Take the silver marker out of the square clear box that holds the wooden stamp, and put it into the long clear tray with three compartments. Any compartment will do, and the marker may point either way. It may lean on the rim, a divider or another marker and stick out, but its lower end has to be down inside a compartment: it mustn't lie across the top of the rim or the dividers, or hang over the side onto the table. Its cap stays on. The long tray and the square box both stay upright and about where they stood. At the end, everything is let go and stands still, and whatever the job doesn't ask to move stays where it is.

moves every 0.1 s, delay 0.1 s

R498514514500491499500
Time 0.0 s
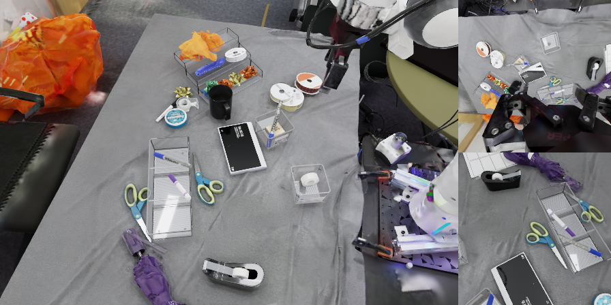C556 R554642399488599510475507403088e678580361

R496528529500482498500
R493543545500472497500
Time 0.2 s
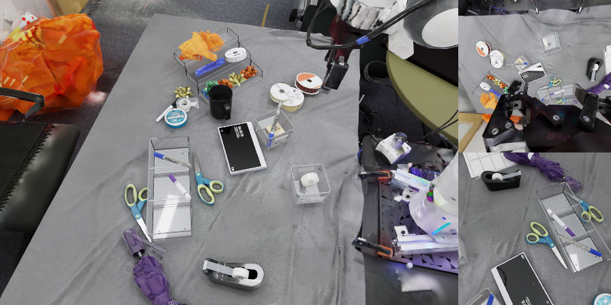C556 R554643400488599510478507403088e678580361

R490553556500466496500
R488558560501463495500
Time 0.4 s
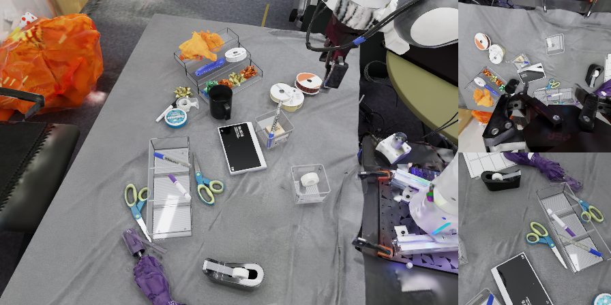C556 R554647404488599508487507401088e677580363

R486559561501462495500
R485558561502461495500
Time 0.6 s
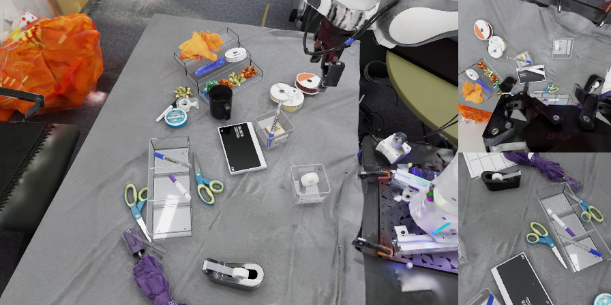C556 R553657415489599505510506401088e671578367

R485557561502461495500
R485556562502460495500
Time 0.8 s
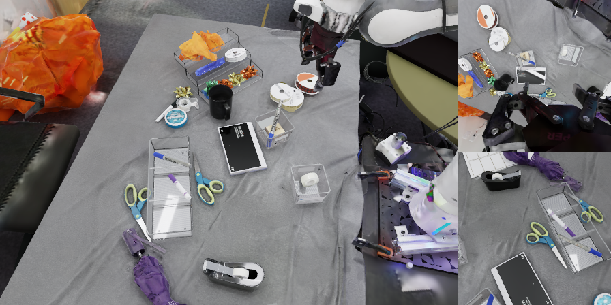C556 R551666423490599503528506404088e665576371

R484555564502460495500
R482555563502461495500
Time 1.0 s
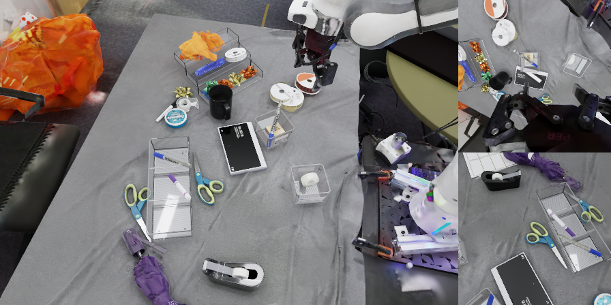C556 R551675431491600502547506412088e658575375

R480557562501461495500
R479560559501461495500
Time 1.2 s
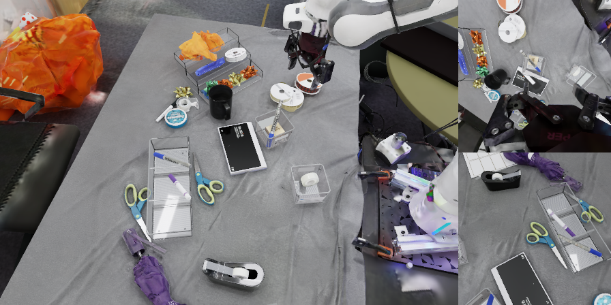C556 R550683439493600501563505423088e649575378

R479564558501461495500
R481569554502462495500
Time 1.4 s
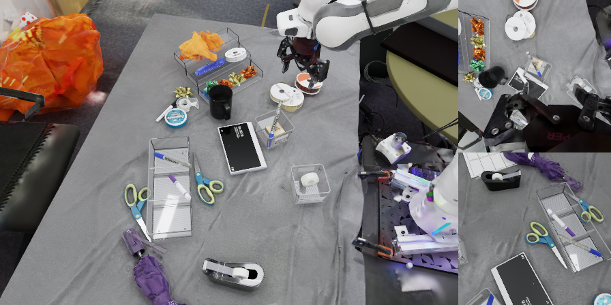C556 R549691446495600499577503436088e638576380

R482572550502463495500
R486568540502474496500
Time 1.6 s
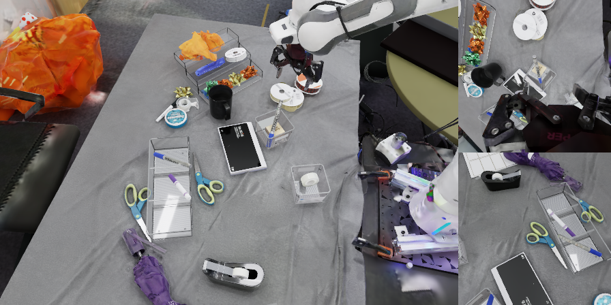C556 R547701452497600499588502452088e626579382

R488562531502485498500
R489541521501493499500
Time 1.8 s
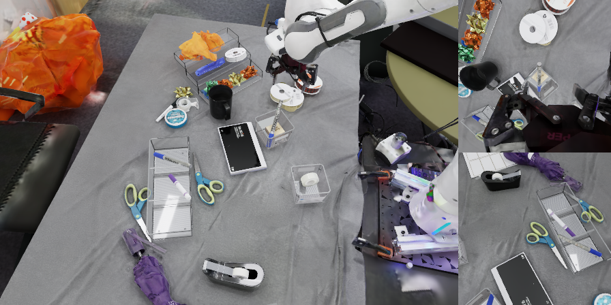C556 R547711457500600499593500464088e616583384

R490522514501496500500
R490506510
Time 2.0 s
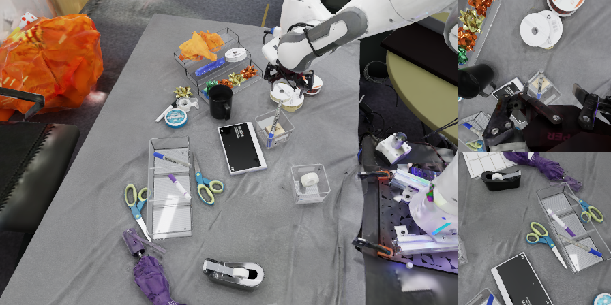C556 R546718459502600500594498467088e610586385

R489498508500498503500
R491496507500499503500
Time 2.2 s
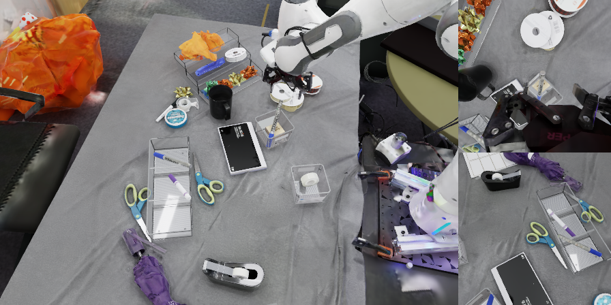C556 R546720459503600500595497468088e608587386

R493497507
R495499505
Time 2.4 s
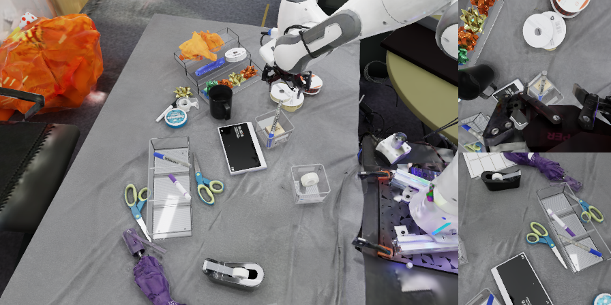C556 R545719460502600500595499468088e608587386

R497500503
R498502501
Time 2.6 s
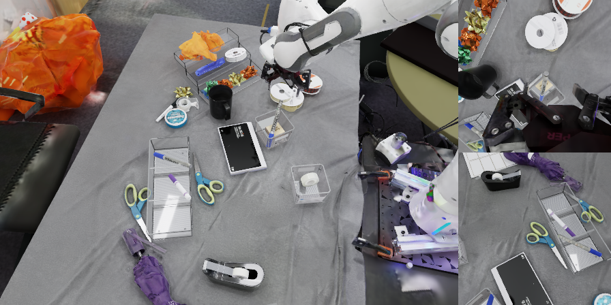C556 R544718461501600500595500468088e608587386

R499502500
R499502500
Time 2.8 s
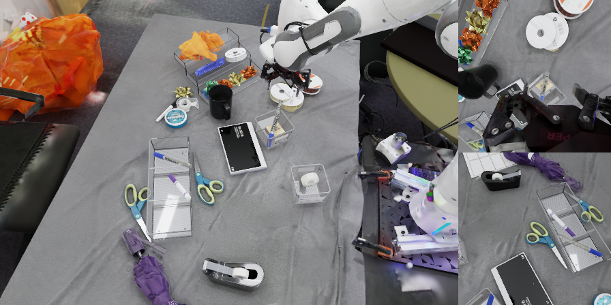C556 R544718461500600500595500468088e608587386

hold
hold
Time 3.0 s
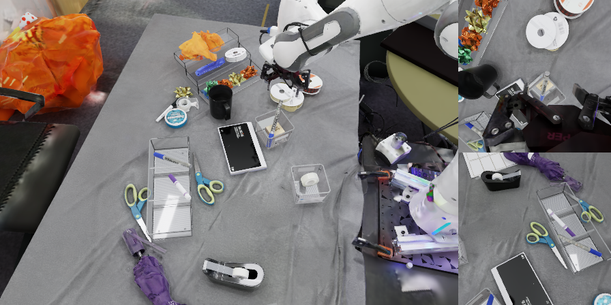C556 R544719461500600500595500468088e608587387

hold
hold
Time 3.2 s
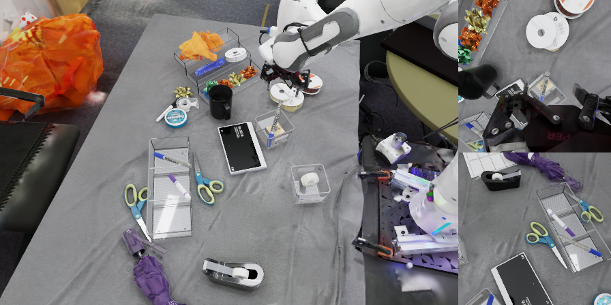C556 R544719461500600500595500468088e608587387

hold
R500511500
R500520499
R500526499
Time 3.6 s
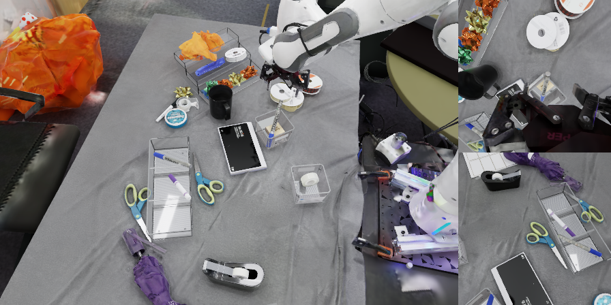C556 R543720461500600500595500468088e607588387

R501523499
R501520500
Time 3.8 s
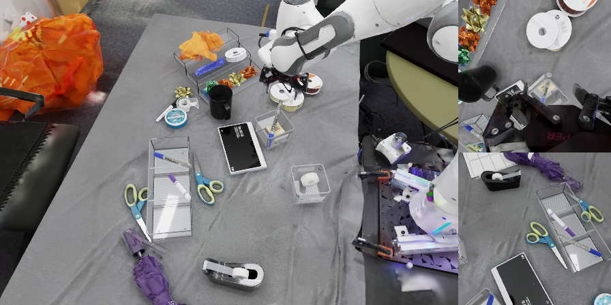C556 R543723461500600500595500468088e605589387

R501516500
R500513500
